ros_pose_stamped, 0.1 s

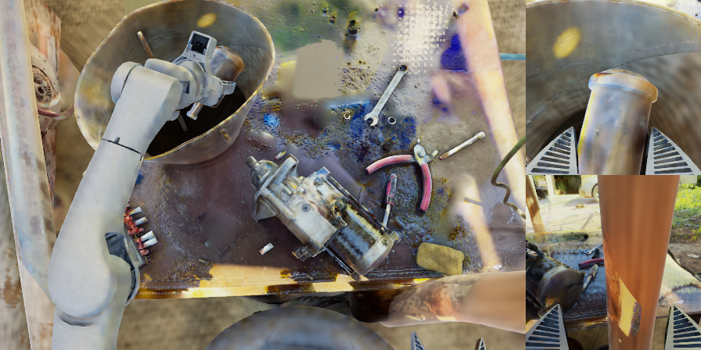R 288 -251 143, 94 2 -35, 1 -100 -3, 119. L 790 284 208, 55 -6 -84, -22 -97 -8, 83. Camera 257 89 1132, 32 6 -94, 11 -99 -2
right_pose: {position: {x: 0.2884, y: -0.2507, z: 0.1427}, orientation: {x: -0.822, y: 0.003, z: -0.569, w: 0.013}}
right_gripper: {position: 0.1189}
left_pose: {position: {x: 0.7903, y: 0.2835, z: 0.2084}, orientation: {x: -0.951, y: 0.120, z: -0.286, w: 0.007}}
left_gripper: {position: 0.0825}

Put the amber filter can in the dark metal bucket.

right_gripper: {position: 0.1190}
left_pose: {position: {x: 0.7884, y: 0.2889, z: 0.1818}, orientation: {x: -0.954, y: 0.105, z: -0.280, w: 0.004}}
left_gripper: {position: 0.0422}
